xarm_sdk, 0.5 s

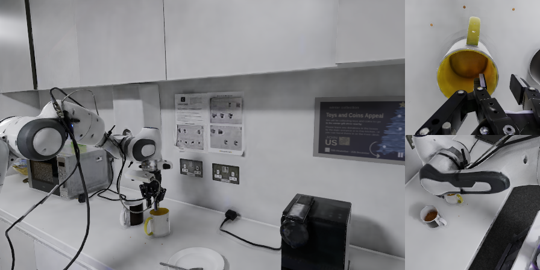R 653 46 107, -2 1 -100, -7 100 1, 38. Camera -94 -778 562, 80 59 -13, 59 -81 -2
arm.set_servo_cartesian([652.8, 45.6, 106.6, 179.3, -1.1, -176.1])
arm.set_gripper_position(366)

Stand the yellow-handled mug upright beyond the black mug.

arm.set_servo_cartesian([651.6, 45.3, 80.2, 179.8, -0.3, -177.6])
arm.set_gripper_position(364)
